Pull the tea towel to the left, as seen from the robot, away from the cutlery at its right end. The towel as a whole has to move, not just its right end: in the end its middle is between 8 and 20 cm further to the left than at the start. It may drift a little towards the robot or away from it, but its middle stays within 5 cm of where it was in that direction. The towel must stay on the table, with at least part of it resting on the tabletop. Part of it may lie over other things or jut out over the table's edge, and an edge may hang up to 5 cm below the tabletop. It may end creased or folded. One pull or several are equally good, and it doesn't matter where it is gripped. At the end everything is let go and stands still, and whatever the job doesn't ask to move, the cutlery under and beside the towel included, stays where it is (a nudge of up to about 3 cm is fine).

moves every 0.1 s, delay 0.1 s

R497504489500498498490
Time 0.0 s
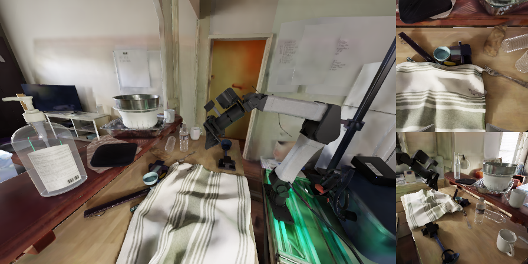C521 R512563374429569517523500597074

R494509479500495496491
R490518463500491492484
R487527455500490488484
R485537449501489485476
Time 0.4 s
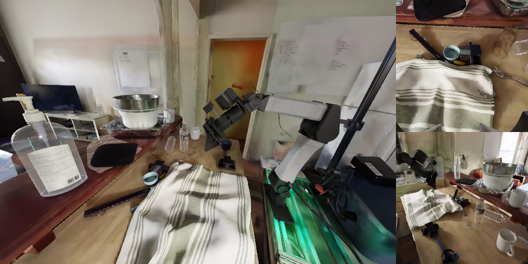C521 R509564366429570511514500599049

R485543448501489484488
R486545450501489485474
R487546451502489485489
R487550454502489485478
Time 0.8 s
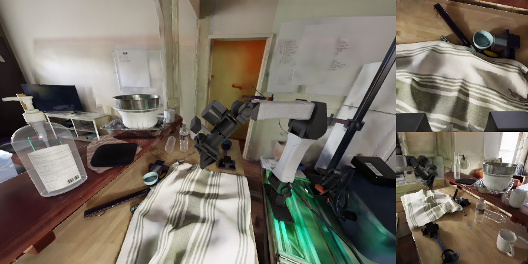C521 R505576347440580500498498600013

R487553455502488485495
R489555463501489486500
R491554467501489487500
R495548475501490489500
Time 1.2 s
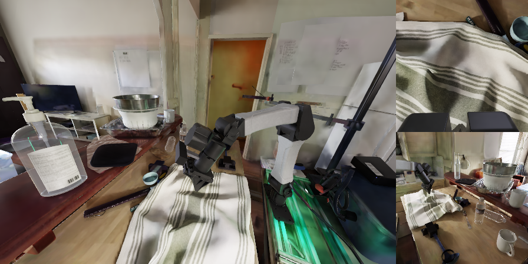C521 R500594332454588495484497599000

R497543479500490490500
R500534486500491492500
R501528490500492493500
R502520493500494495500
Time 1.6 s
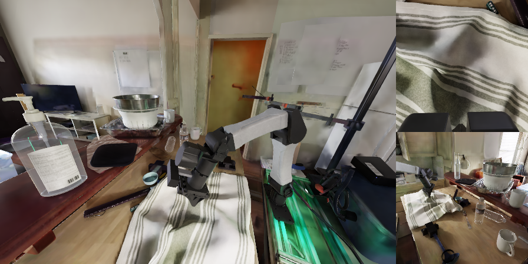C521 R499602328459591492478498597000

R503516494500495496500
R504514495500496496500
R505514496500497496500
R505514496500497496500
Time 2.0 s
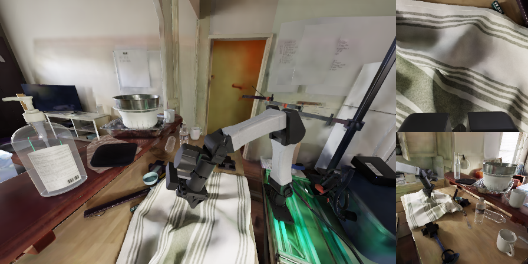C521 R499603327460591491476499597000

R505514497500497495500
R505514498501497495500
R505512499501498496500
R504506500
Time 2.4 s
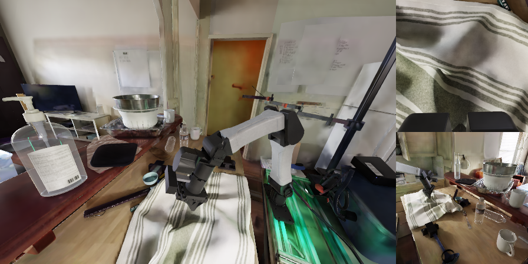C521 R499606326462592490474500596000

R503502501
R503502501
R503502501
R503502501
R502502501
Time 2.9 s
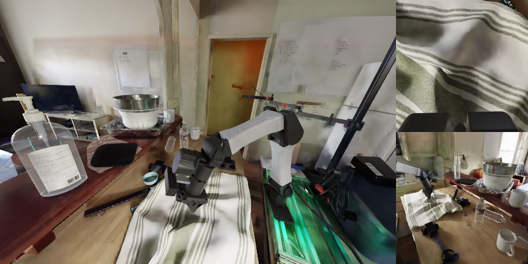C521 R499606326463592490473500596000

hold
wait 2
R500503501
R500506501
R500507500
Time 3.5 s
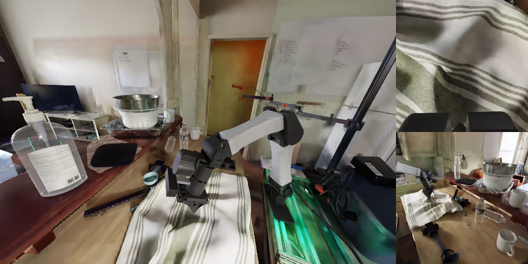C521 R500607326464593490473500596000

R498507500
R497508499
R497508500
R498509500
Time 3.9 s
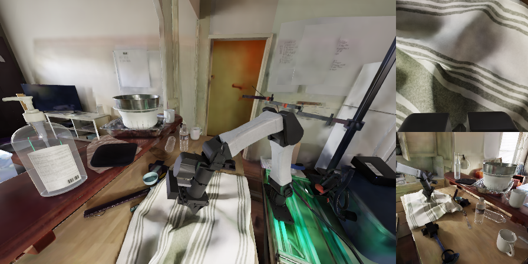C521 R500609326464593490473500596000

R497509500
R497509500
R497509499
R497509500
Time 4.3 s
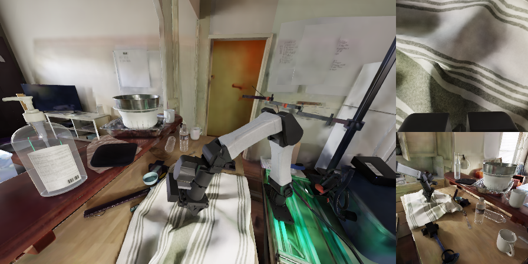C521 R500612326464593490473500596000

R498509500
R498510500
R500500500
R500500500500500500500
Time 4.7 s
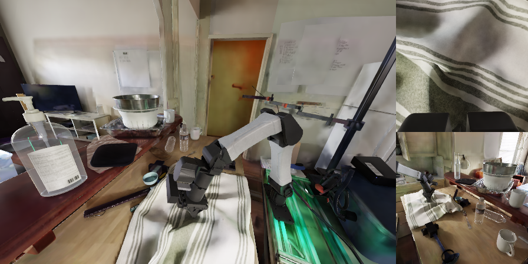C521 R500613326463592490473500596000

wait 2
R499502495
R498504489
R495504477
R492505467
R489504458
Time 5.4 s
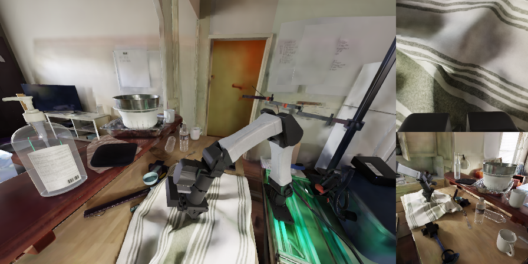C521 R499613323463592490471498596000

R489505454
R492506466498503499500
R493506467498504499500
R493507469499504499500
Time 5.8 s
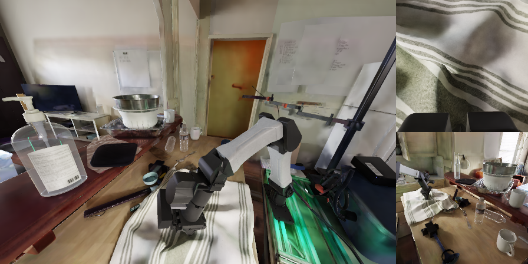C521 R497613311462592490469498595000

R492507468499504499500
R493507469499503499500
R495508475499503498500
R495509479499503499500
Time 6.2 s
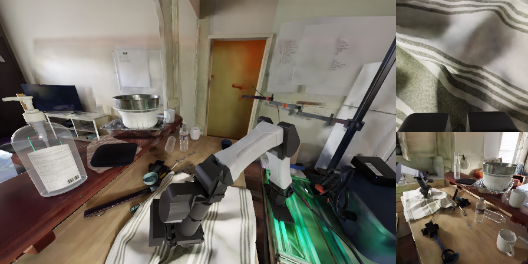C521 R495613302462592490470498595000

R496509481499503499500
R496509483499502499500
R497509487499502498500
R498509488499502498500
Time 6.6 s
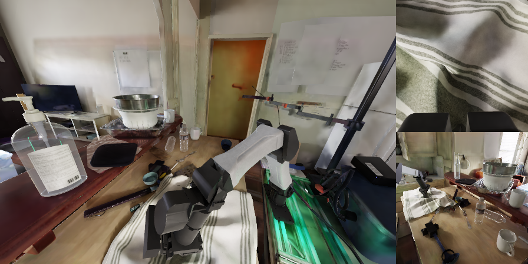C521 R494613298461592491471497596000

R498509487499502498500
R497509485
R497510484
R498510488
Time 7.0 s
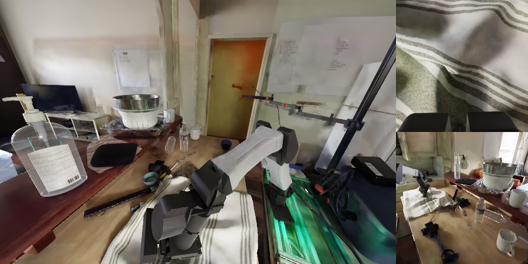C521 R493613296462592491471498596000

R499510491
R500510493
R500510493
R500500500500500500500
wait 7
R500493500
R500485500
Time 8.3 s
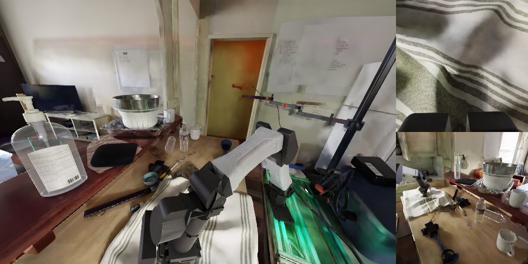C521 R493613295462592491471498596000

R500468500
R495451498498501503500
R492434500496504508514
R494426504495505510514
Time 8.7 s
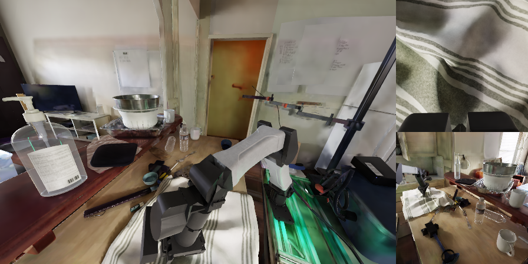C521 R496607297467594494471496596001

R503425516495507510536
R508419525494508513522
R503429520494507514537
R506432529494508514523
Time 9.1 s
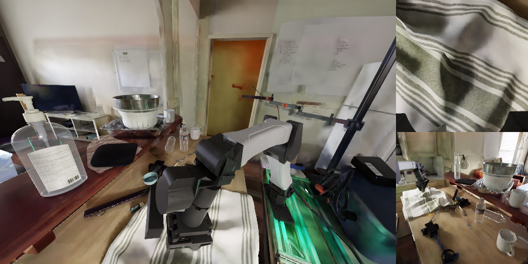C521 R500593299466594493474497596046

R513440541496509512513
R516451544497509510507
R515458539498507509509
R511467530499506508500
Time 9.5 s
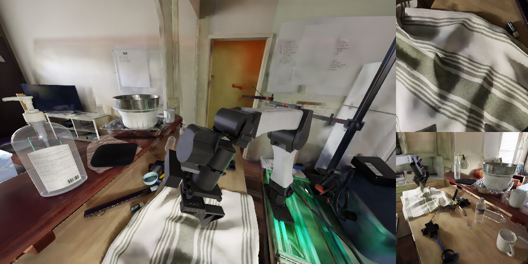C521 R504579308459591492479500598072

R510475525500505506500
R508480523500504505500
R507480522500504506500
R506478520499504506500
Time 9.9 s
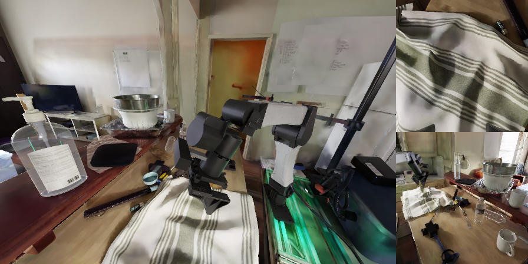C521 R507575313457590492482500598074

R506477519499503506500
R505478519499503506500
R506479518499503506500
R506480517500503506500
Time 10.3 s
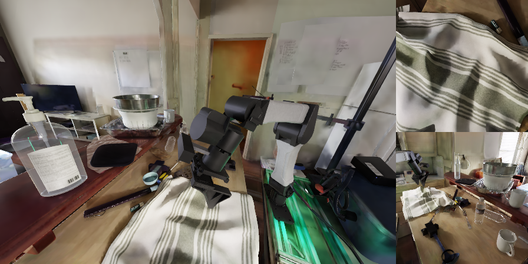C521 R509574315456590493484500599074

R505482514500502506500
R504483513500502506500
R503484512500502505500
R501483512500502506500
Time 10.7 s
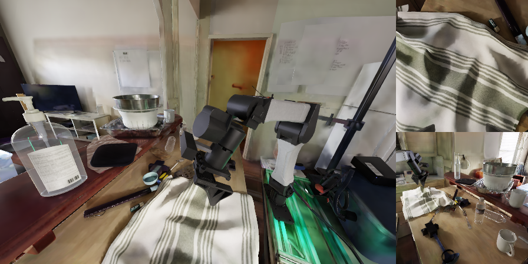C521 R510573316456590493484500599074

R501483512500502506500
R501483512500502506500
R501485510500501505500
R500491507500501503500
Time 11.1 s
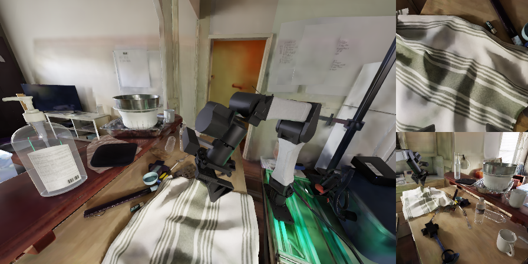C521 R510570318454588493485500599074

R499497503
hold
hold
hold
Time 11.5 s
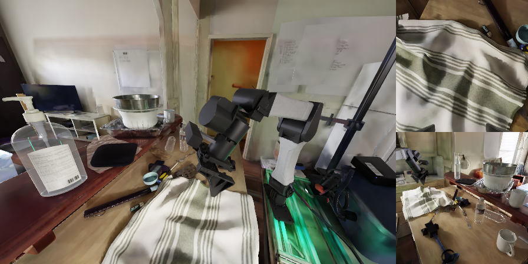C521 R510568320452587493486500599074

hold
hold
hold
hold
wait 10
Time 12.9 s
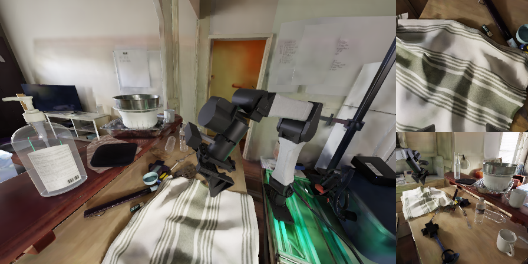C521 R510569319452587493486500599074

hold
hold
hold
hold
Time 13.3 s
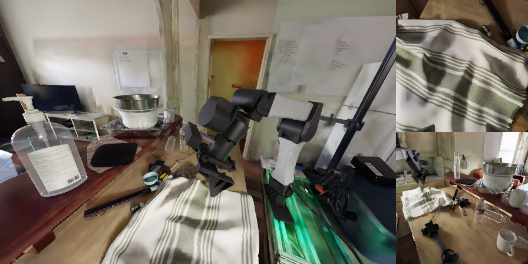C521 R510569319452587493486500599074

hold
hold
hold
hold
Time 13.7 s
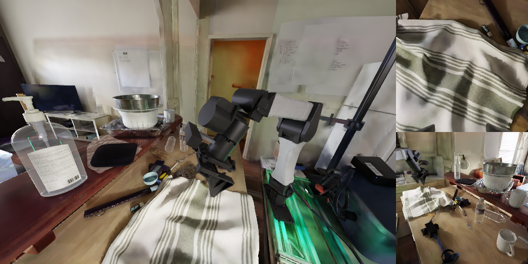C521 R510569319452587493486500599074

hold
hold
hold
hold
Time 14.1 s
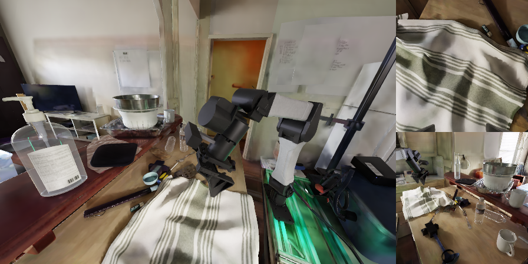C521 R510569319452587493486500599074

done
